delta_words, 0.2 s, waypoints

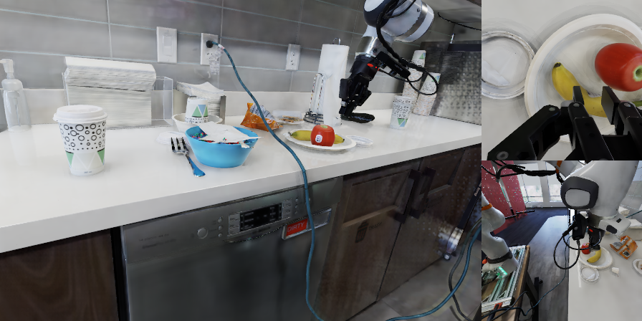R 344 136 878, -25 96 -10, -83 -26 -49, 26. Camera 247, 3 35 94, 100 -9 0

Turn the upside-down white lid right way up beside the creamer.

R right 20 down 1 away 15 tipaway 7 ccw 10 tipleft 8 open 1
